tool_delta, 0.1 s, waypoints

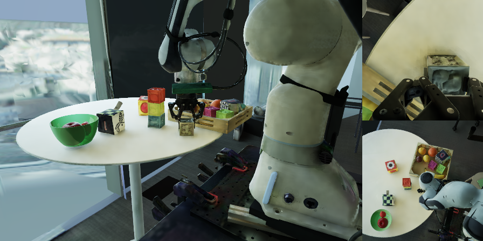R 20 292 830, 0 100 0, -100 0 -8, 49. Camera 325, 0 31 95, 100 0 0

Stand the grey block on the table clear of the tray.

R501500500502500500521
